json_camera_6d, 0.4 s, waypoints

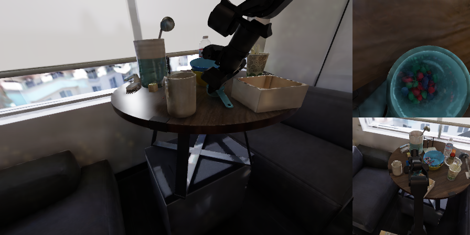R 133 -104 485, -23 56 79, 64 -52 56, 56. Camera 175, -6 -88 -47
{"arm": {"position": [0.133, -0.104, 0.485], "rotation": [-0.730, -0.641, 0.238, 0.643, -0.525, 0.558], "gripper": 0.056}}

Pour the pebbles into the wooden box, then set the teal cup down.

{"arm": {"position": [0.133, -0.109, 0.483], "rotation": [-0.725, -0.646, 0.239, 0.646, -0.518, 0.561], "gripper": 0.043}}
